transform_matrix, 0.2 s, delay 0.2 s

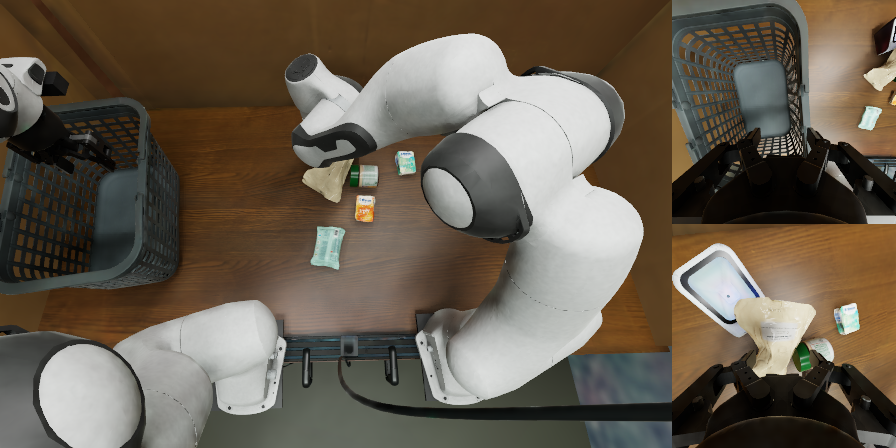R 512 11 105, 4 -23 -97, -26 -94 21, 85. L 339 503 355, -1 0 -100, 0 -100 0, 72. Camera 7 38 907, 33 -1 -94, -4 -100 0
right matrix: 0.965 -0.257 0.043 0.512 -0.241 -0.944 -0.227 0.011 0.099 0.209 -0.973 0.105; gripper: 0.085
left matrix: 1.000 0.001 -0.007 0.339 0.001 -1.000 -0.002 0.503 -0.007 0.002 -1.000 0.355; gripper: 0.072

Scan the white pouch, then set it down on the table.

right matrix: 0.956 -0.291 0.016 0.507 -0.283 -0.938 -0.201 0.027 0.074 0.188 -0.979 0.066
left matrix: 1.000 0.002 -0.007 0.339 0.002 -1.000 -0.002 0.503 -0.007 0.002 -1.000 0.355
